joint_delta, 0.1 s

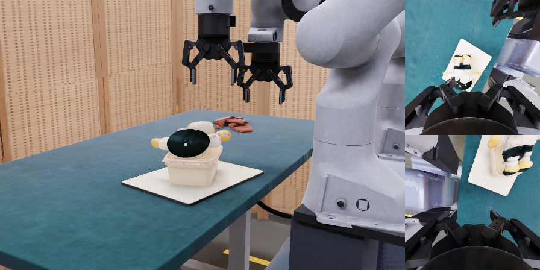R joints -7 -24 53 -154 28 136 -126, 283 26 172, 0 0 -100, 97 26 0, 85. L joints -13 -36 6 -162 4 125 10, 326 211 237, 0 0 -100, -91 -42 0, 85. Camera -232 1062 340, 56 -80 -22, -82 -57 0

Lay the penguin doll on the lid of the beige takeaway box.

done
